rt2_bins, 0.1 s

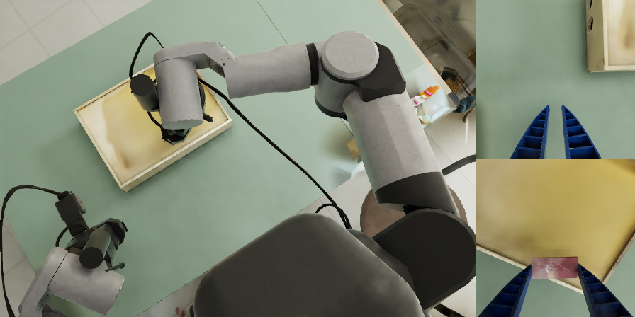R 423 -51 111, 12 6 -99, 46 -89 0, 62. L 325 229 90, 37 0 -93, 0 -100 0, 17. Camera 153 -23 983, 16 -10 -98, -54 -84 0

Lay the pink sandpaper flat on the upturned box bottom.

0 133 133 120 128 128 128 203 128 128 128 128 128 128 211
